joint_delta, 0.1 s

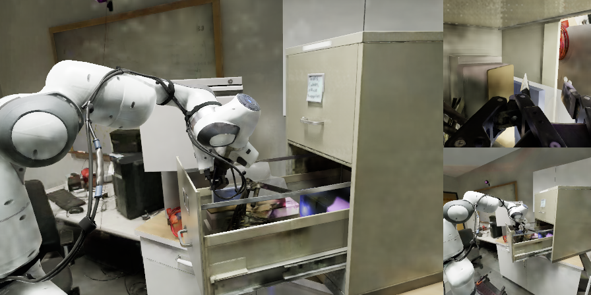R joints -4 -5 -11 -114 38 110 9, 571 -18 343, 23 55 -80, 54 61 58, 41. Camera -173 -556 680, 81 54 -23, 54 -84 -5

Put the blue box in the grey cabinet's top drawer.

R500505504495503509498499
